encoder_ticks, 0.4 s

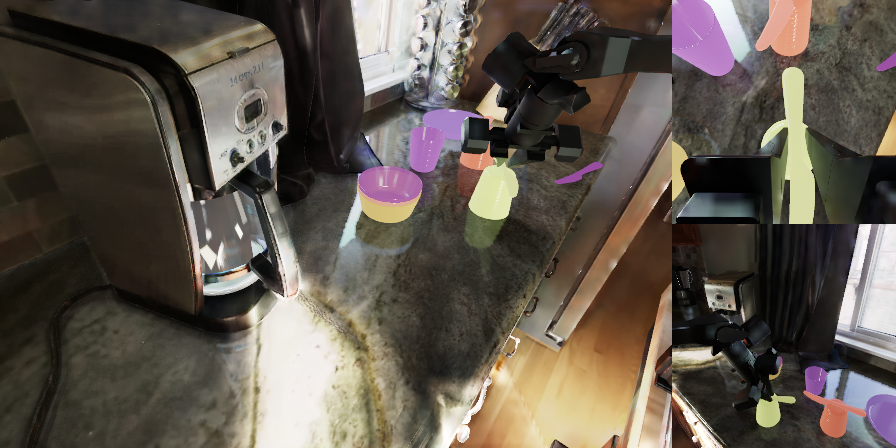R joints -10 95 84 -58 22 43, 363 -127 99, 28 -43 -86, -84 -54 0, 13. Camera 189 547 420, 52 -60 -61, -75 -67 2
1937,3130,3008,1392,2297,2540,13

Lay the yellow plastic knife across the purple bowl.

1968,3167,3094,1367,2272,2466,0
